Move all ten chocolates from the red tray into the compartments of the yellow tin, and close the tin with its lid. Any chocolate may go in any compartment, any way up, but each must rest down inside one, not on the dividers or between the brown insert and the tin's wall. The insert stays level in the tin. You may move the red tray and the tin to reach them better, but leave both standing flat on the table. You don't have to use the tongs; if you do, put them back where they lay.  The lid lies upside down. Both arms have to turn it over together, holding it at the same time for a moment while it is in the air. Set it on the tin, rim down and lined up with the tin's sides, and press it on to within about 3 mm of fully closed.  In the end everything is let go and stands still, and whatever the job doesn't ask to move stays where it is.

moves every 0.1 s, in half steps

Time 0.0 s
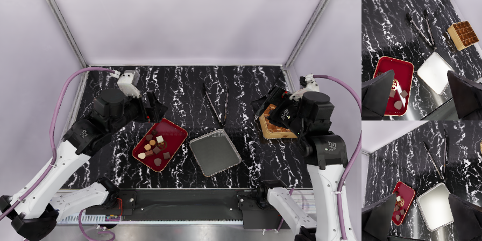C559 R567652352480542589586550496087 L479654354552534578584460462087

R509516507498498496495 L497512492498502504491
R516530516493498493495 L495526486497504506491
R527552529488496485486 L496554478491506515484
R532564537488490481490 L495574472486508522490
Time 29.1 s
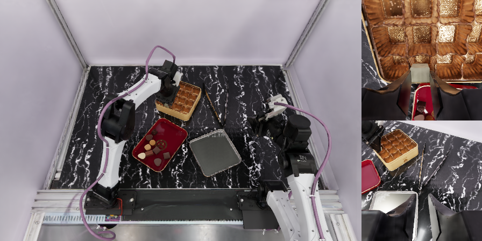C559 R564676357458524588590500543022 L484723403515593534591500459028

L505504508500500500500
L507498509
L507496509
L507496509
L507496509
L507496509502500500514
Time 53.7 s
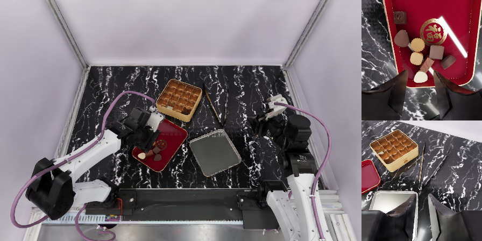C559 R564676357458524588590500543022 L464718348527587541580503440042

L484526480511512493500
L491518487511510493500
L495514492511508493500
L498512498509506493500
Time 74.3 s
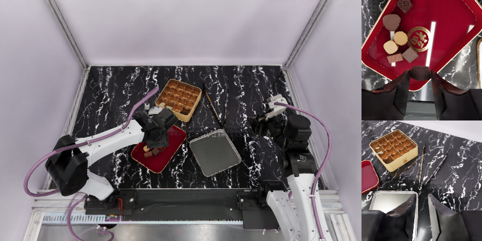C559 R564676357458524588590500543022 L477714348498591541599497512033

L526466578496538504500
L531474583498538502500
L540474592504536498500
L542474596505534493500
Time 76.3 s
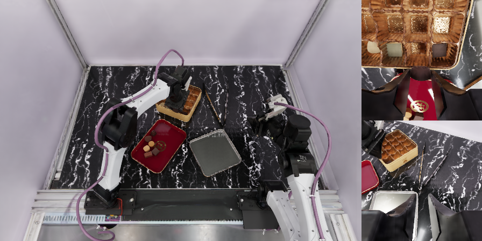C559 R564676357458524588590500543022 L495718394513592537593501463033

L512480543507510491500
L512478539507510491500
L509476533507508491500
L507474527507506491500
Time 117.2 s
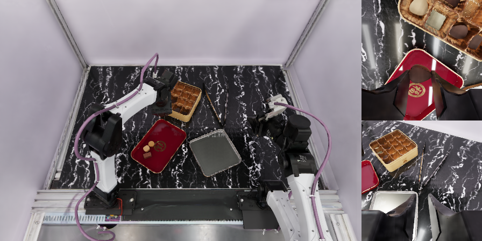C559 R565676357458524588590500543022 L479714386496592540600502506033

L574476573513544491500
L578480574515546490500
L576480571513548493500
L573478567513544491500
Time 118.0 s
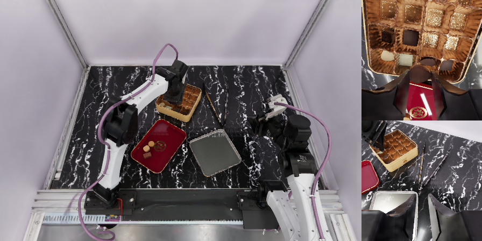C559 R565676357458524588590500543022 L492716402510590542596501474033

L548482535511526491500
L541480528511520491500
L537478526511518491500
L537480526509516491500
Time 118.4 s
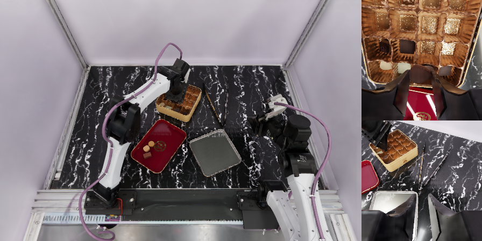C559 R565676357458524588590500543022 L494717404513590542594502467033

L539480528511516491500
L539484528509516491500
L534484523509516491500
L534480519509514489500
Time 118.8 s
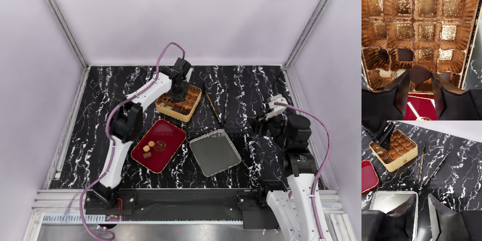C559 R565676357458524588590500543022 L496718407515590542593502463033

L530478515507512489500
L527474513509508489500
L528474515509508489500
L526476513509506491500
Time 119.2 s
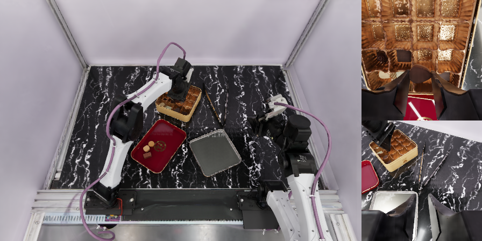C559 R565676357458524588590500543022 L497718407516590541592502461033

L526476513509506491500
L524476514509506491500
L521480512507504493500
L515486509505504493500
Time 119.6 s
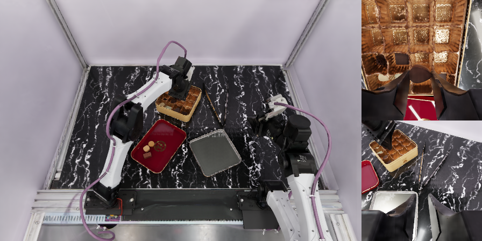C559 R565676357458524588590500543022 L499716408519588543591500459033

L509490505
hold
hold
hold
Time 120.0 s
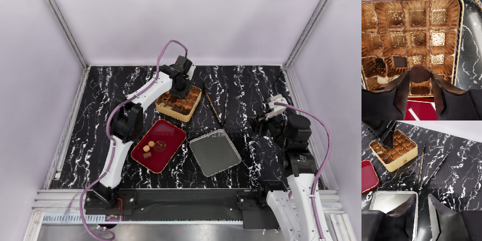C559 R565676357458524588590500543022 L500715409521587544591499458033

L496500498
L496500498
L496500498
hold
L496500498
L496500498
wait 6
L489520491494498505500
L482538486491498507500
L482548484489498509500
L486552485489498507500
L491548491491498507500
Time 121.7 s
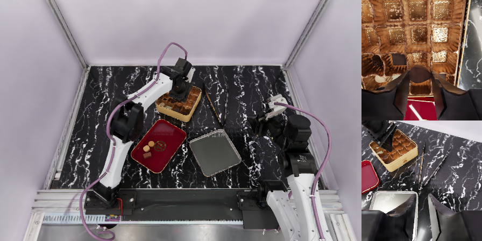C559 R565676357458524588590500543022 L499719407520589541591499458033

L493552493489500507500
L498542498492500505500
L502530504496500502500
L502522504
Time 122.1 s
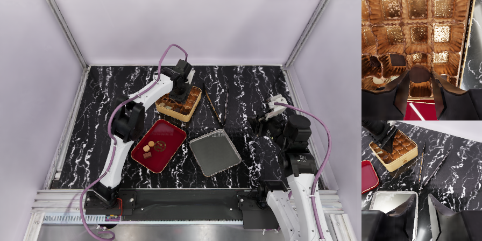C559 R565676357458524588590500543022 L499721407519590540591500458033

L503516506
L503516506
L503516506
L503516506498500502514
L503516506498500502505
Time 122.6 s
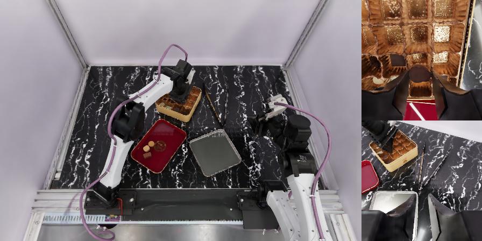C559 R565676357458524588590500543022 L499721407518590540591500458039

L503514506
L503508506500500500495
hold
L500496502
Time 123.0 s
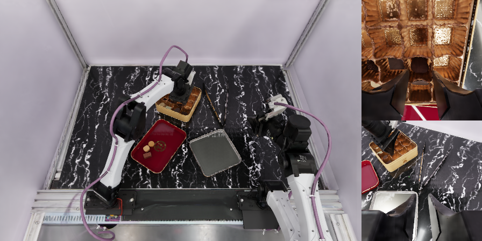C559 R565676357458524588590500543022 L499723407518590539591500458039

L500496502
L502480502
L502462502
L492420483506502497500
L476392460506502497500
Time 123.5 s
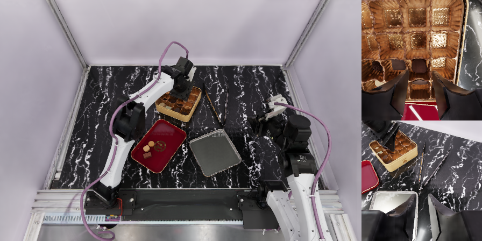C559 R565676357458524588590500543022 L500718409520589542591499458039

L456418428504504500500
L444432409506506497500
L442462403504506498500
L449488417506508497500
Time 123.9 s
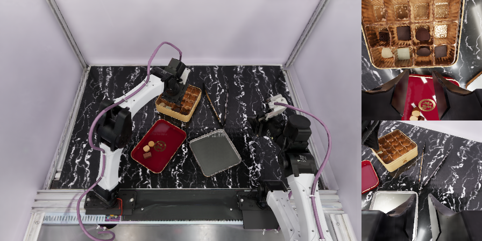C559 R565676357458524588590500543022 L492709396520589542590500457039

L456504426506508497500
L456514424506508497500
L456510424506508495500
L458502424507508493500
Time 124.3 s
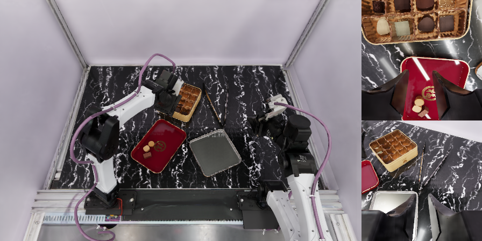C559 R565676357458524588590500543022 L484713383520589541589501454039

L458500426509508493500
L458508424507510493500
L456516422506510495500
L456524422504510496500
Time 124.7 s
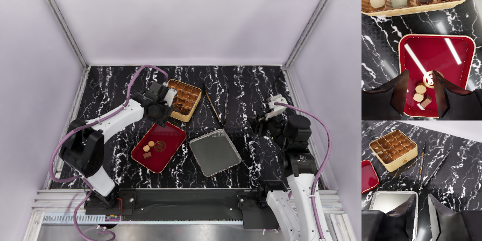C559 R565676357458524588590500543022 L477714372523588542587501450039

L459532430504508498500
L464536439504506498500
L471536451504506496500
L476534458504506496500
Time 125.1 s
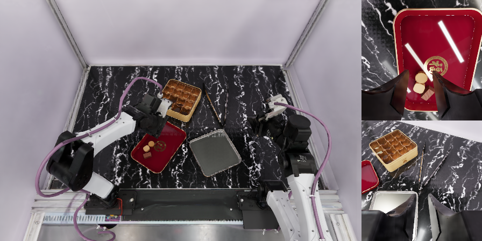C559 R565676357458524588590500543022 L472718363524587542585502447039

L483524468504504496500
L485522475
L486520479
L486524477
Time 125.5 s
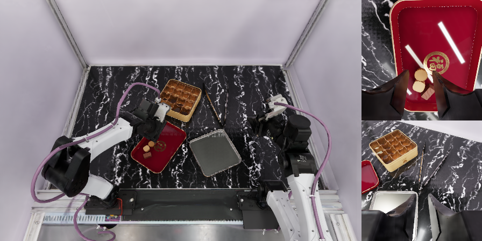C559 R565676357458524588590500543022 L471721360526587543584502446039

L485524475500502498500
L486522477
L488518481
L488520483498502498500
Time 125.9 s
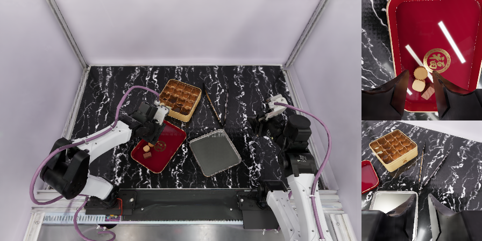C559 R565676357458524588590500543022 L470722359526586543584502446039

L490524483494502501500
L490522483
L490522483
L490522483
L490522483
L490522483
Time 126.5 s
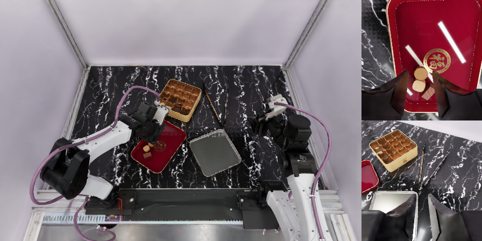C559 R565676357458524588590500543022 L470723359526586543583502445039

L490522483
L490520485
L493514489
L498506496
